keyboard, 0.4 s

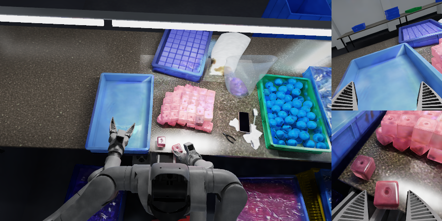R 114 1193 370, -28 78 55, 92 7 38, 72. L -226 1067 497, 3 36 93, 95 30 -14, 119. Camera 1289, 2 88 47, 100 -2 0

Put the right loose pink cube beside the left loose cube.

R> a11 f34 w20 i4 e1 l1 x1
